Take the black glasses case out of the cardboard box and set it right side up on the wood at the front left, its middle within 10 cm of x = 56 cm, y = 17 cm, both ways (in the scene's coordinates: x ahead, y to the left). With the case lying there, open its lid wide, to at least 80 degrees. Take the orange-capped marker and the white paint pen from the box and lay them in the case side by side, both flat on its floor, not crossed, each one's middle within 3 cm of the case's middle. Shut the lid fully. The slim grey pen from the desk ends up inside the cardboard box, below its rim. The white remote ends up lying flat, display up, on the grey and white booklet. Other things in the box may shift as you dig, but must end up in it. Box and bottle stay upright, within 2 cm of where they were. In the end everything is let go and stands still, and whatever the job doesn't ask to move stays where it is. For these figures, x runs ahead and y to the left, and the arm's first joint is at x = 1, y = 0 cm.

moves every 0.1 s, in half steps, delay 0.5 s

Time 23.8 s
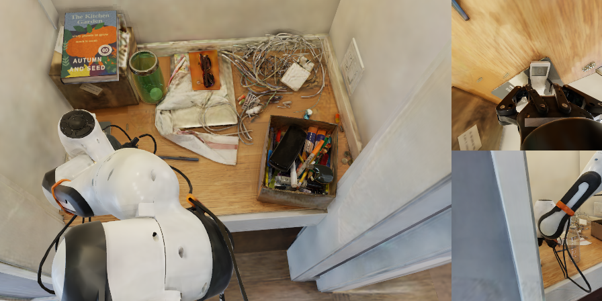C563 R393733358473595516447499415042e471612268

R482506495
R482506495
R482506495503498504522
R482506495503498504522
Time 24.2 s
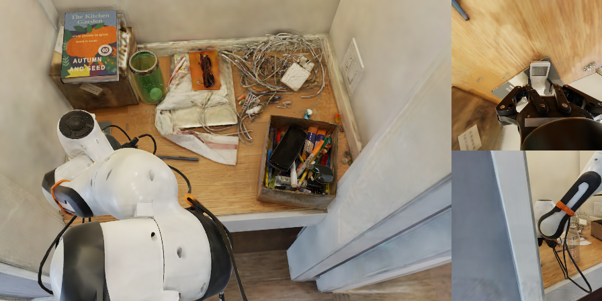C563 R393733358473595517447500415042e471611268

R482506495503498504522
R483504498503498504514
R488500500503500504505
R494500503
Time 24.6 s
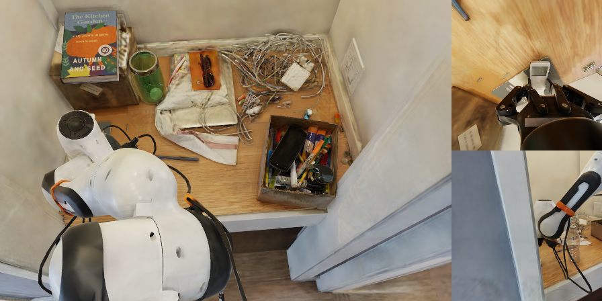C563 R393733358473595516447500415046e470611268

R498500504
hold
hold
hold
